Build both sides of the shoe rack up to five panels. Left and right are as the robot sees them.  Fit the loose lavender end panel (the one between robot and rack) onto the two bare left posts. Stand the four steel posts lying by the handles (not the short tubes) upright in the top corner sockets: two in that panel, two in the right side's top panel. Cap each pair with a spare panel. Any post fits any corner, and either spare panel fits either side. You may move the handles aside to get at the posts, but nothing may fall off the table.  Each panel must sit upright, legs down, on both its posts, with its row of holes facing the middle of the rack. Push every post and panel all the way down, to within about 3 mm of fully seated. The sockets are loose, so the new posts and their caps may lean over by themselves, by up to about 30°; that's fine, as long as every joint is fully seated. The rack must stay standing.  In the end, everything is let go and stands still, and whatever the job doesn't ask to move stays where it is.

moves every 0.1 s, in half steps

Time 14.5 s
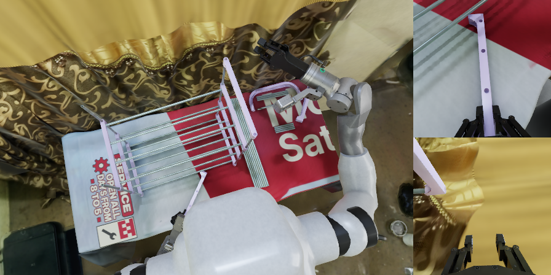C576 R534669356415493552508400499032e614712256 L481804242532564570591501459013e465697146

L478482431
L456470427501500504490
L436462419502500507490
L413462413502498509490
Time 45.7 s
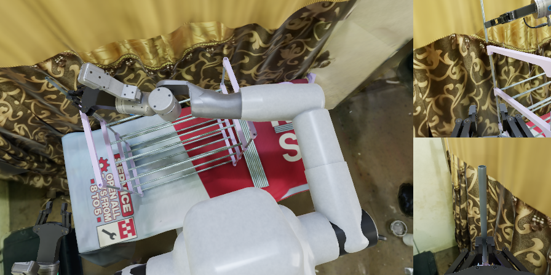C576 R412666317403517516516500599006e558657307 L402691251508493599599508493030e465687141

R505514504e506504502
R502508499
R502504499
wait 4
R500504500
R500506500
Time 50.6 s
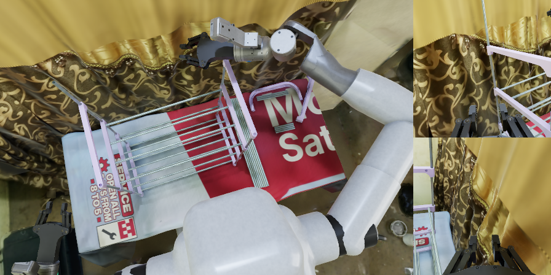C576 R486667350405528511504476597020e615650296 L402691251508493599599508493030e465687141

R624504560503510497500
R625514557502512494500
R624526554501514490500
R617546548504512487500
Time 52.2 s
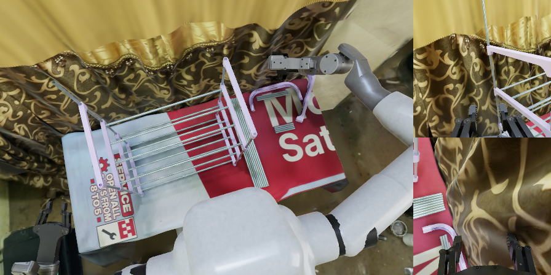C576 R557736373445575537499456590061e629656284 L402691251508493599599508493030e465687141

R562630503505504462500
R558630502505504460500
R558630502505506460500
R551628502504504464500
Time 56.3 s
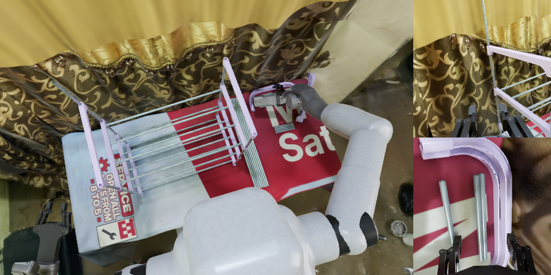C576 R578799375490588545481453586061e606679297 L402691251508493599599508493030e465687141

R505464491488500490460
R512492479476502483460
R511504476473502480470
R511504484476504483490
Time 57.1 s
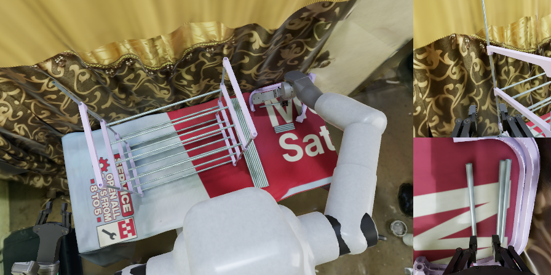C576 R583798368508597522478480595020e600675301 L402691251508493599599508493030e465687141

R504502493488502490500
R504502493490500491500
R504502493490500493500
R505502491490502493500
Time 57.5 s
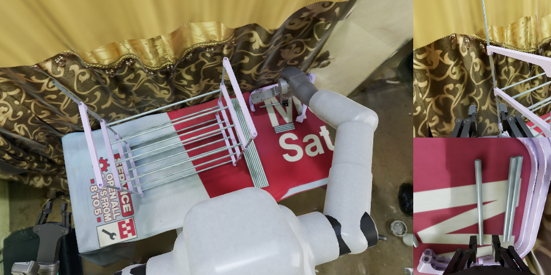C576 R584798366513598514478489597020e595676303 L402691251508493599599508493030e465687141

R501502496495500496500
hold
hold
hold
R500516500
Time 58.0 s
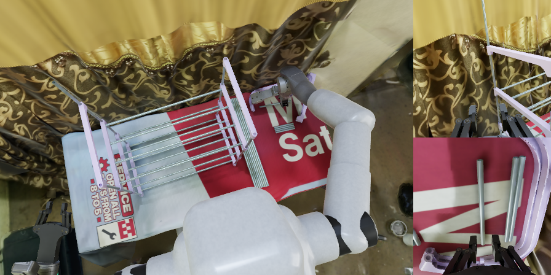C576 R584798366514598513478490597020e594678303 L402691251508493599599508493030e465687141

R500528500
R499526498
R498520501500502500500
R497518503
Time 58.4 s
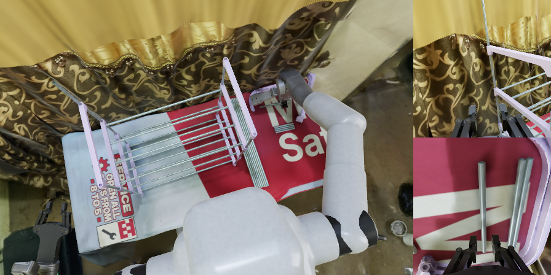C576 R584803366515598513478491597020e590682302 L402691251508493599599508493030e465687141

R498516501
R498514499
R496512499
R496510499
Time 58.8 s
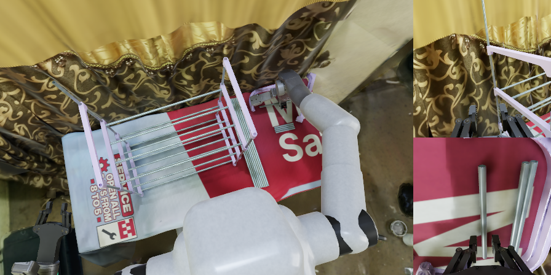C576 R585806366515598513478491597020e588685301 L402691251508493599599508493030e465687141

R498508499
R498506499
R496506499500502500488
R496506501500500500488
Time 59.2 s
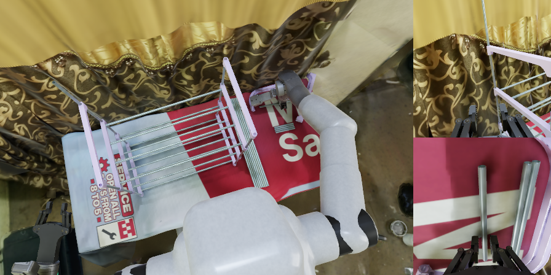C576 R585807366515598513478490597012e587686301 L402691251508493599599508493030e465687141

R496506499499500502484
R498502499499500502491
R496502499500500500494
R496502499500500500494
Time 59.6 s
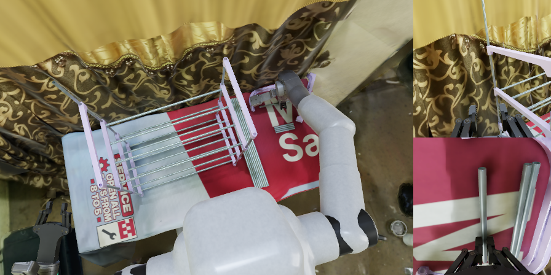C576 R585807367515598513478490597006e586687301 L402691251508493599599508493030e465687141

R497500497500500500494
R499500498
hold
hold
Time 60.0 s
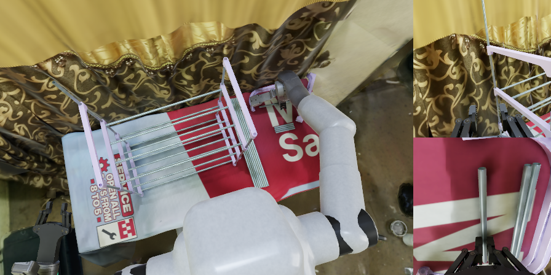C576 R584807366515598513478490597006e587686301 L402691251508493599599508493030e465687141

hold
R498490499
R498478499
R501448504
R503424505501500502494
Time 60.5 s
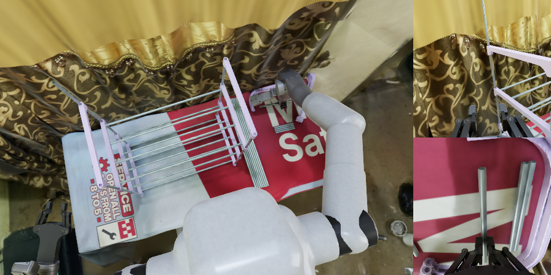C576 R584801365515598513478491597006e592679302 L402691251508493599599508493030e465687141

R493392502502500509494
R486374498503500511494
R480362498504500516494
R475364493505500520494
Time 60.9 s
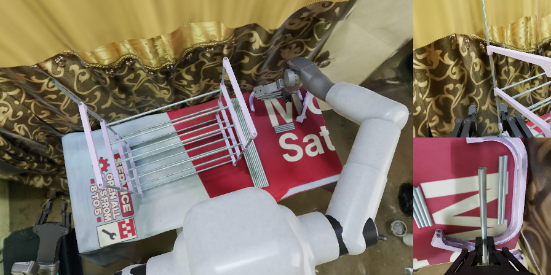C576 R581777364505599514480488597006e607661300 L402691251508493599599508493030e465687141

R475364493506500523494
R472364490506500523494
R470364489505500524494
R465364490507498527494
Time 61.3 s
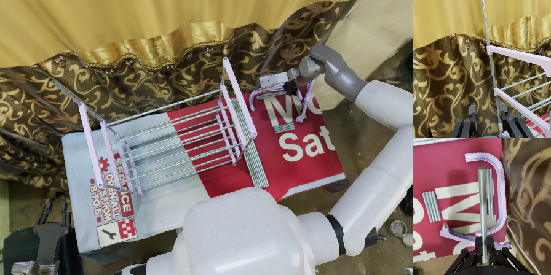C576 R575751361489598516481482597006e621649291 L402691251508493599599508493030e465687141

R463366490507498525494
R458366486507498525494
R453368482505498524494
R449370481505498524494
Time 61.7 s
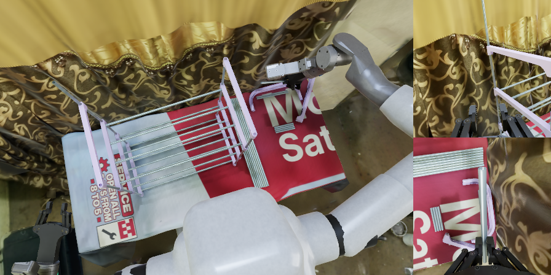C576 R566726356473594518483477596006e630645282 L402691251508493599599508493030e465687141

R443374480505496524494
R442376477504494522494
R437380474504494522494
R433382472504492522494
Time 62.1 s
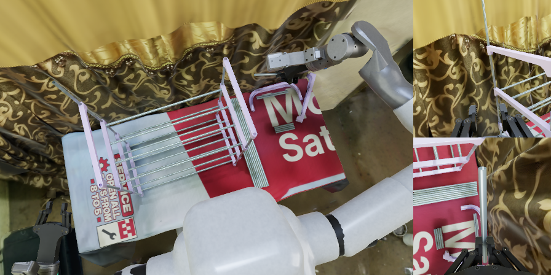C576 R554702351457588518483472595006e633642277 L402691251508493599599508493030e465687141

R430388469503490520494
R426390468503490518494
R419396462503490518494
R416400459501490519494
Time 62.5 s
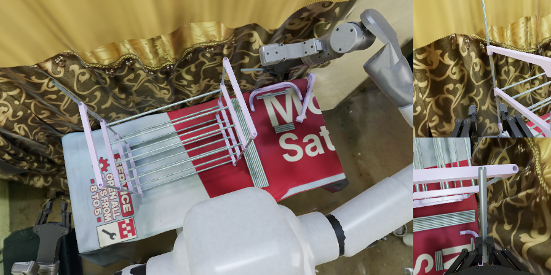C576 R538682343444582515481470593006e631639278 L402691251508493599599508493030e465687141

R411408454501492519494
R410414451501492519494
R404426441496492520494
R403434439494492519494
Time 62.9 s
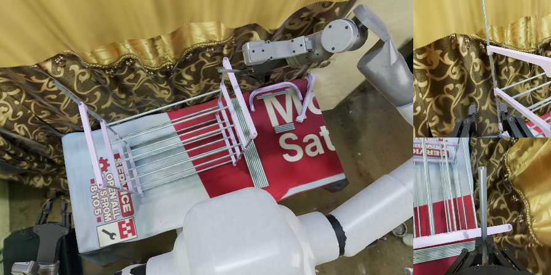C576 R519665333432573510481469593006e628635281 L402691251508493599599508493030e465687141

R401448432494494519494
R398460427492494521494
R398474421490494520494
R398482421488496519494
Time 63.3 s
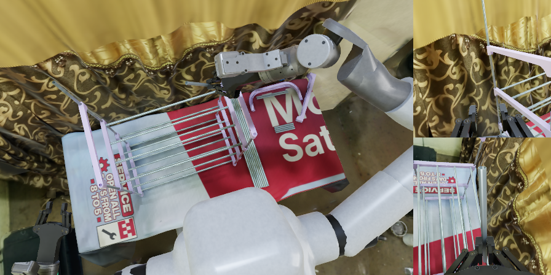C576 R498657318421561503483473595006e622633286 L402691251508493599599508493030e465687141

R399490417486496519494
R399496415487496517494
R400500413487496517494
R401500411486496519494
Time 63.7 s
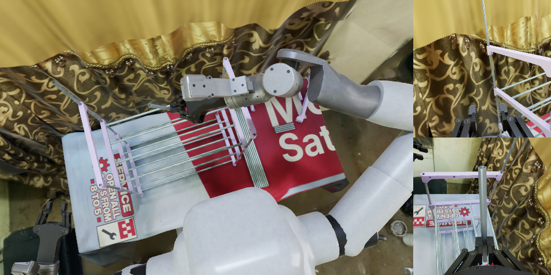C576 R477655302413549497485480597006e613633293 L402691251508493599599508493030e465687141

R401502409486496519494
R401504409486496519494e428496540
R402508407484494518494e418500541
R406514408483494516494
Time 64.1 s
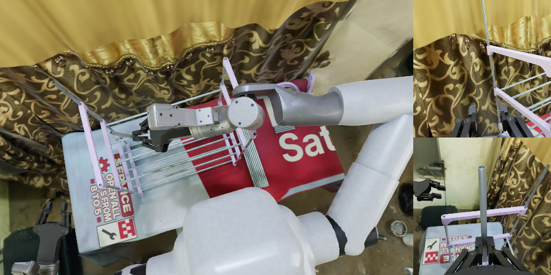C576 R457654285407535491486488598006e598633301 L402691251508493599599508493030e465687141

R407520409483496516494
R409518411485496516494
R421526419486494513494
R430530432488496511494
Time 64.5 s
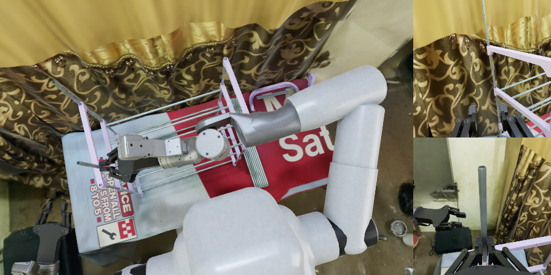C576 R439657268404522486484496599006e579638307 L402691251508493599599508493030e465687141

R447540452491498510494
R461544462492498506494
R478542481
R490536491
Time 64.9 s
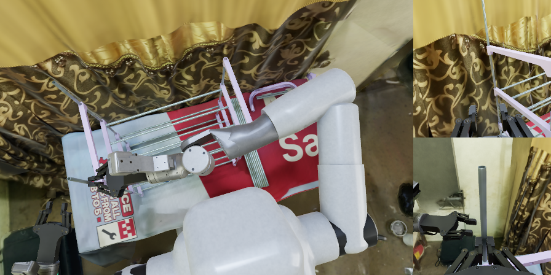C576 R432664262403517483483500599006e569644308 L402691251508493599599508493030e465687141

R496520501
R498510501
hold
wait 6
R502504501
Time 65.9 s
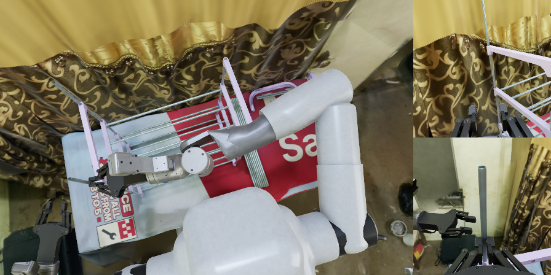C576 R432666262403518484483500599006e568645308 L402691251508493599599508493031e465687141

R502508501
R502510501
R502510499
R501510498
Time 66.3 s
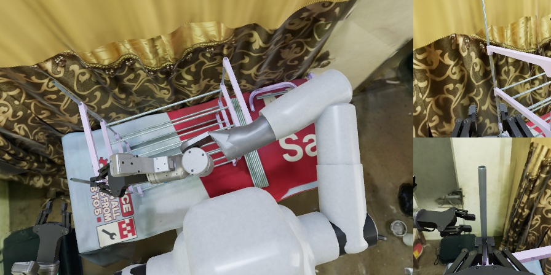C576 R432668262403518484484499599006e568646308 L402691251508493599599508493031e465687141

R501510498
R501512498
R501514498
R501514498
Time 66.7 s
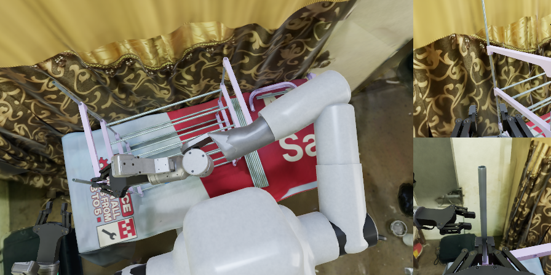C576 R432670262403518484484499599006e568647309 L402691251508493599599508493031e465687141

R500514500
R500510500
R500510500
R501510498
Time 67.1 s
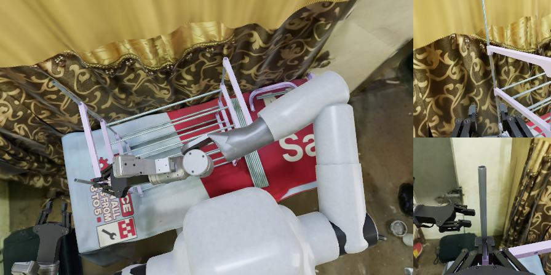C576 R432672262403518484484499599006e568648309 L402691251508493599599508493031e465687141

R501510498
R502508499
R502508501
R502508501
R502508499
R502508499
R502508501
R502508501
R502506501
R502506501499500498515
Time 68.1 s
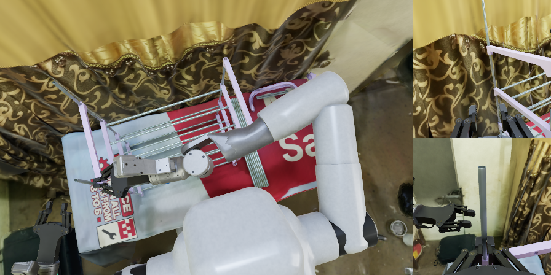C576 R432672262403517484484499599007e568649309 L402691251508493599599508493031e465687141

R500508500499500498515
R501506498500500500512
R499494498
R501494498
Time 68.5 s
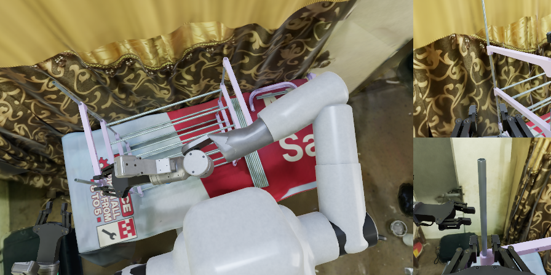C576 R432674262403518484484500599020e569649309 L402691251508493599599508493031e465687141

R500496500
hold
R515492504
R531490507
R551482525498504499500
R563478543496508499500
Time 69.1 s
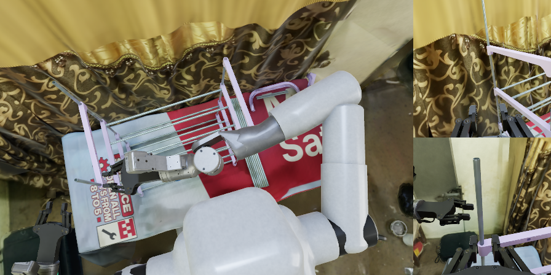C576 R440671265403518486486501599020e577648309 L402691251508493599599508493031e465687141

R570476574492516500500
R576480592488520499500
R576482607488522499500
R572484612487524501500
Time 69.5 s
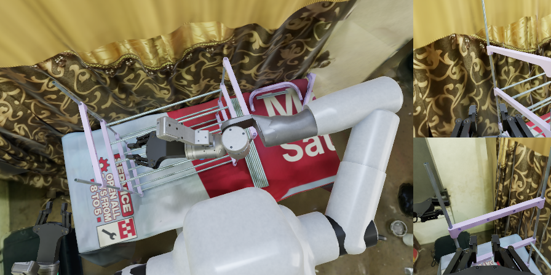C576 R454668284402518498500509600020e597647305 L402691251508493599599508493031e465687141

R571488616487526501500
R569490615486528498500
R571492614486530498500
R576490611487530501500
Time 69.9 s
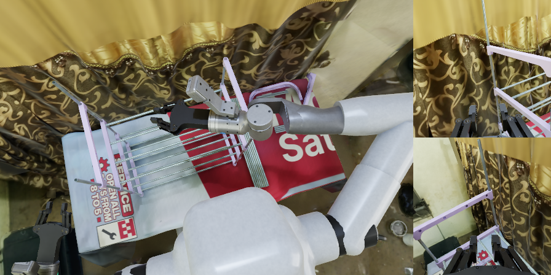C576 R469667307403520515519520596020e613648297 L402691251508493599599508493031e465687141

R581494609487532501500
R585494610487534501500
R588496606487536501500
R593496604487538501500
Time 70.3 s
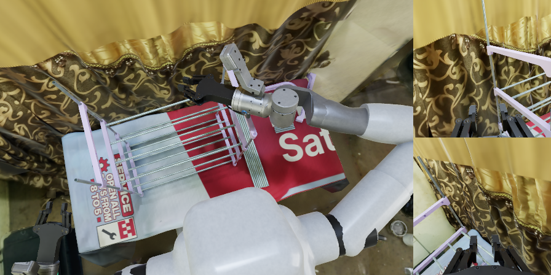C576 R486666328410523536542529586020e625649288 L402691251508493599599508493031e465687141

R595500596487538501507
R600500595489540501507
R603508590487540501505
R604516586487540501500
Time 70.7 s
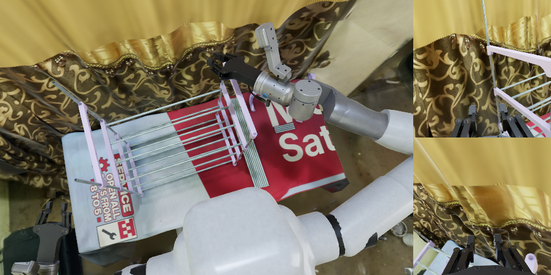C576 R506668347423527558563536568027e632650279 L402691251508493599599508493031e465687141

R604532580486540498500
R604548573485538496500
R600568564481534493500
R598578557481532493500
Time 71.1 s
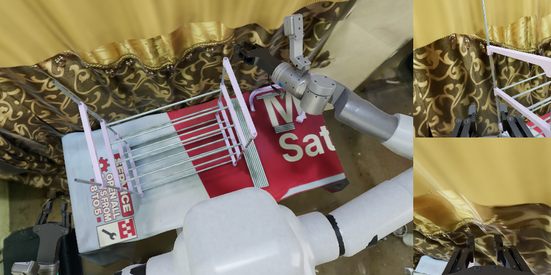C576 R526678361441536572580540545027e636652274 L402691251508493599599508493031e465687141

R593590547479530492500
R590598540480526490500
R584606532479522488500
R582612528479522488500
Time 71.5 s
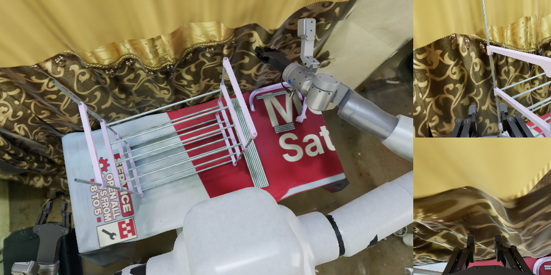C576 R544697369457550575589539525027e637653272 L402691251508493599599508493031e465687141

R577616522478520490500
R576618518481520488500
R578616512481518488500
R577616507481518486500
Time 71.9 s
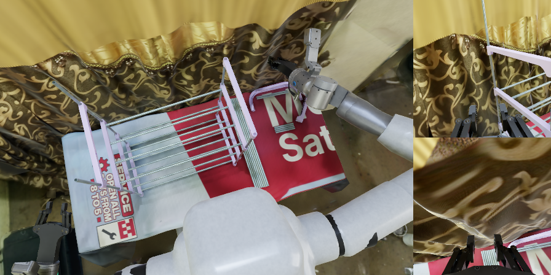C576 R559719373472563572594534507027e636655273 L402691251508493599599508493031e465687141

R580614502481518486500
R580614498483518487500
R583614493483518487500
R584614484484518485500
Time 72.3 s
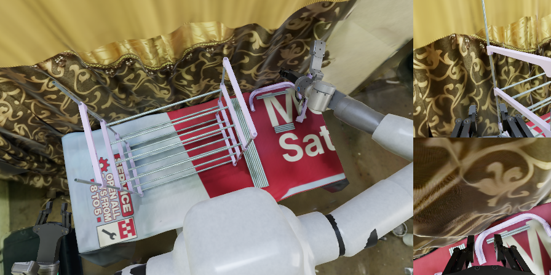C576 R575741372487573567596525492027e635657276 L402691251508493599599508493031e465687141

R587610479486518484500
R585608472488516484500
R587606465490516485500
R586604460490514485500
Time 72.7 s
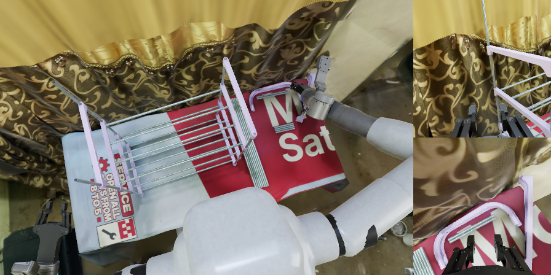C576 R592761367503578562597514478027e633661278 L402691251508493599599508493031e465687141

R581604463490512485500
R578602466492512485500
R566596473493512488500
R557590477493510490500
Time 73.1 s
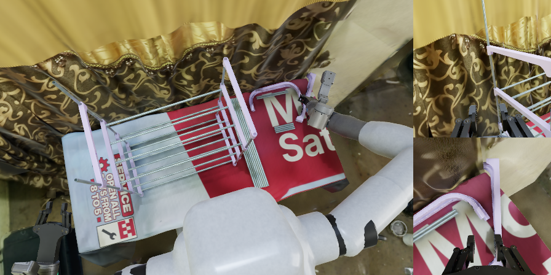C576 R607780362515580558595504470027e630667281 L402691251508493599599508493031e465687141

R539574486494506492500e480542513
R531564492495504495500e481540509
R516548501
R510536503
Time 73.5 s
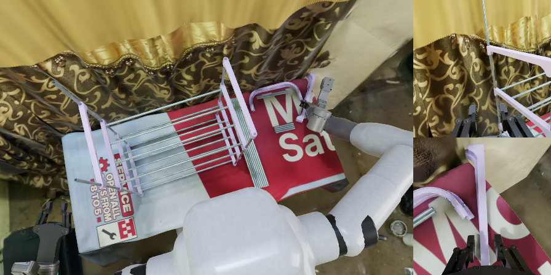C576 R612792361519581555594500467027e626673284 L402691251508493599599508493031e465687141

R503518503
R500506500
hold
hold
R503512511
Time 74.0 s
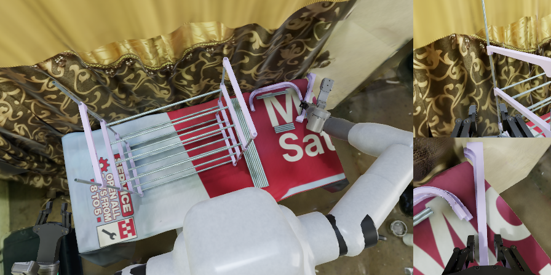C576 R612794362519581555594500467027e625675285 L402691251508493599599508493031e465687141

R505522520
R505522518
R504518516
R504516514
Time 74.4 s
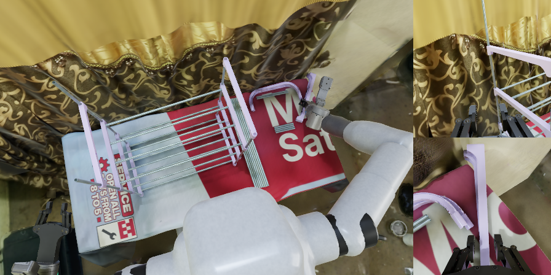C576 R613797365519581555594500467027e622678286 L402691251508493599599508493031e465687141

R505514512
R504512507e495520495
R502510507500502500500e498518493
R505510505
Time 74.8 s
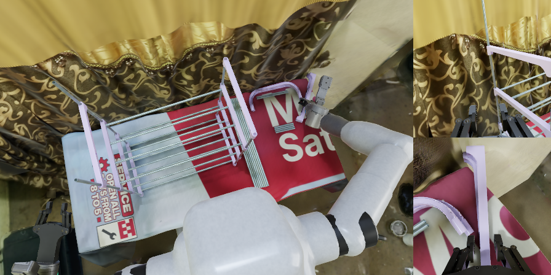C576 R614800367520581555594500467027e620681286 L402691251508493599599508493031e465687141

R503508505
R501508504
R501508504
R499506502500500500473
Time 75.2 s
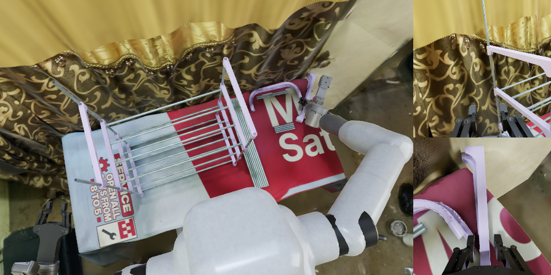C576 R614801368520581555594500466021e619682287 L402691251508493599599508493031e465687141

R500502500500500500473
R500500500500500500484
R500500500500500500488
R500500500500500500488
R500500500500500500488
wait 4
R500482500
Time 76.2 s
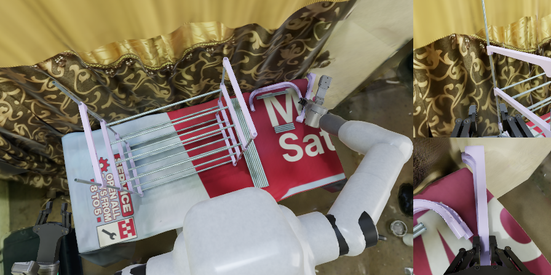C576 R614801368520581555594500466012e620681286 L402691251508493599599508493031e465687141

R500466500
R494434498498494501490
R488414492495488505490
R470396481488474511490
